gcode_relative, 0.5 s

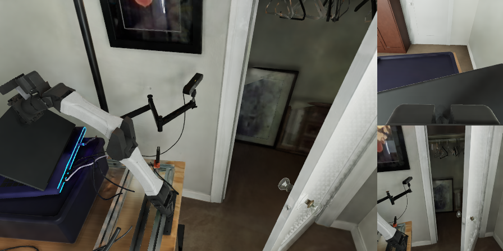R 99 526 375, 11 90 -42, 99 -12 0, 0. Camera -514 -141 892, 78 7 -62, 9 -100 0

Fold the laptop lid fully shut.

G91 G1 X-4.7 Y35.1 Z-60.8 A-4.0 B0.7 C0.9 S0.0
